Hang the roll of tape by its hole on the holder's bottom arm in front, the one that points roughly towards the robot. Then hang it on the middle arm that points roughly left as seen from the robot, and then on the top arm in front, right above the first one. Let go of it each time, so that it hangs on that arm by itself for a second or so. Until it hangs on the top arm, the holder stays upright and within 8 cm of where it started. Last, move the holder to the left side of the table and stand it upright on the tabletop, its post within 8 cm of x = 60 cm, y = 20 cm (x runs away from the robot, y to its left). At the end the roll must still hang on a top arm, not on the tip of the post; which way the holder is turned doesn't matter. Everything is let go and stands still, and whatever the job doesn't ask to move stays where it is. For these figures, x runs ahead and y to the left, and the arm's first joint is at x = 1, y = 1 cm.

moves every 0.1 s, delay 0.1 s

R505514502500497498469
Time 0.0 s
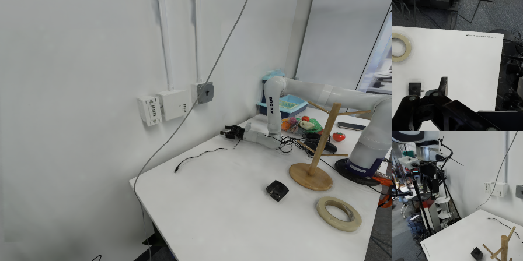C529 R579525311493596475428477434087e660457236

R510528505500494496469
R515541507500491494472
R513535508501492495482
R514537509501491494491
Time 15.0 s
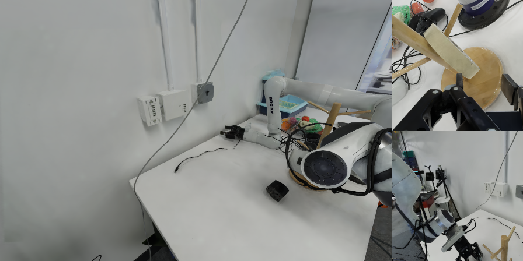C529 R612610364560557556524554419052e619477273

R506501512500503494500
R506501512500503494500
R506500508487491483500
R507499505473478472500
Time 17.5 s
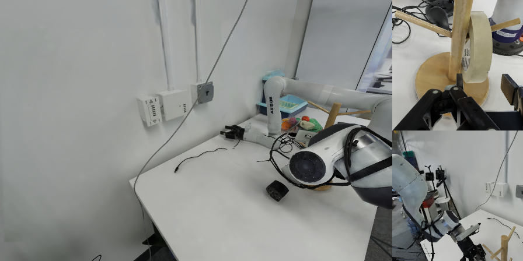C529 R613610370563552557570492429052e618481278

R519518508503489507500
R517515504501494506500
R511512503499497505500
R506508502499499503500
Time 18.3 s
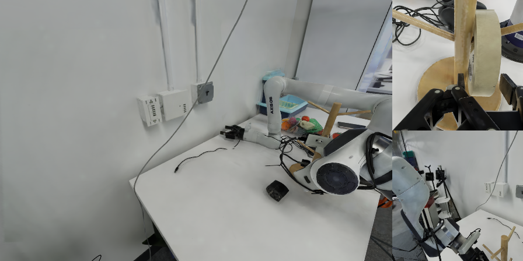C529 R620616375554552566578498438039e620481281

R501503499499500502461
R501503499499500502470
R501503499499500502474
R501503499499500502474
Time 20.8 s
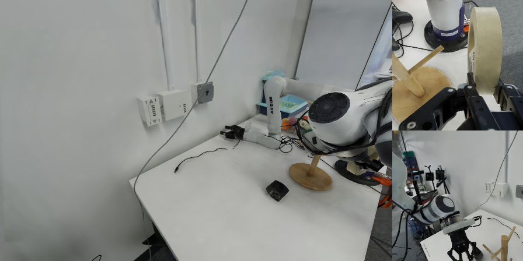C529 R623591352569568524531503405025e632467265

R467475490490526504490
R464478493489526504490
R462480499489525504490
R460481503488525504490
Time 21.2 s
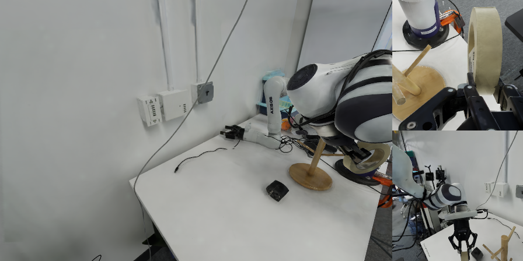C529 R615584350568573503504500400025e629469268

R460482512488526505490
R460483518489526506490
R463485526489526506490
R466488529490524505490
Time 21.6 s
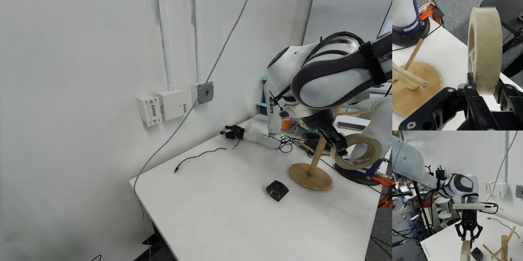C529 R604578355560577480476493403025e623477277

R473492522491518504490
R475494520491514504490
R478495515492512504490
R479493513492511504490
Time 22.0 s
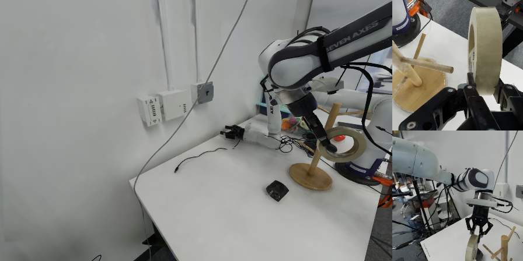C529 R600577363553578468461489409025e619487287

R482493510493509504490
R484493508493507504490
R486493505493506503490
R486493503493505503490
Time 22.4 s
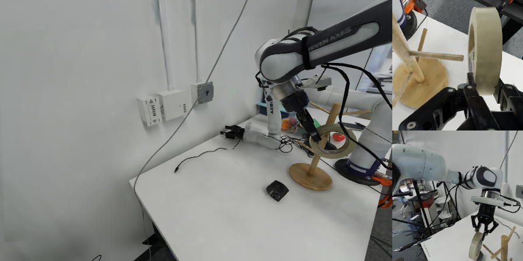C529 R597576368550578463455487412025e618494292

R487494502493505504490
R487494502494504504490
R488494502494504504490
R490494499494504504490
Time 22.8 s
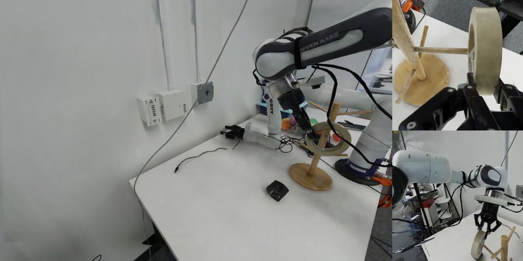C529 R596576372548578460451487414025e617501297

R491495496494503504490
R492495493494502504490
R493495491494501503490
R493494490494501503490
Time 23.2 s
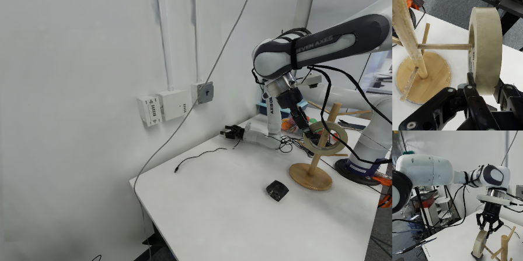C529 R595576373547579460449486415025e617504298

R493493489494501503490
R495494491495500503490
R497497495496500503490
R499499497497499502490
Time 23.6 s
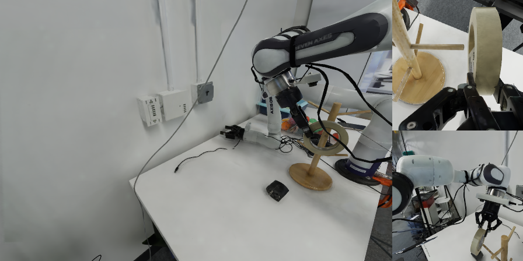C529 R593574371545578456448483416025e617506299

hold
hold
hold
hold
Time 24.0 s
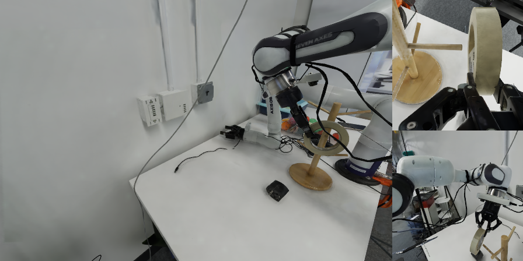C529 R593575371544578455449480416025e618506300

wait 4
R510507509
R519515519500499498490
R522518523
R525523527499499497490
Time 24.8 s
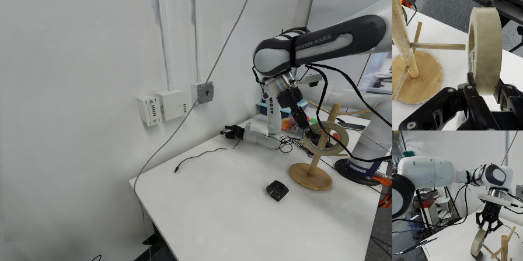C529 R596577373544578454449479416025e618509302

R524523526499498496490
R521521525500498496490
R516520523501498496490
R512517520502498496490
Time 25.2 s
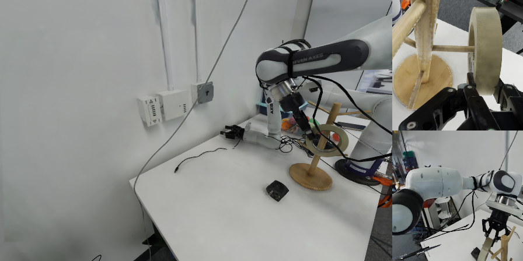C529 R602583378544576452449477417025e620520307

R510513517503498497490
R507508513502498497490
R507505511502498497490
R507504510501498497490
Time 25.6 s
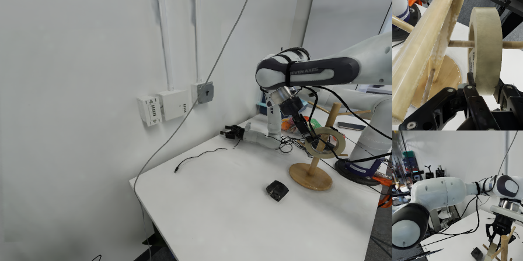C529 R604587381545576453449478417025e622529309

R507505509501498497490
R506505508501499497490
R506506508500499497490
R505508508
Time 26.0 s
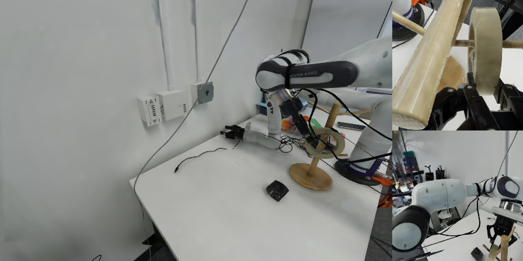C529 R605588382545576454450479416025e622530310

R504506507500499498540
R503505507501499498540
R502503507501499498540
R501502507501499499536
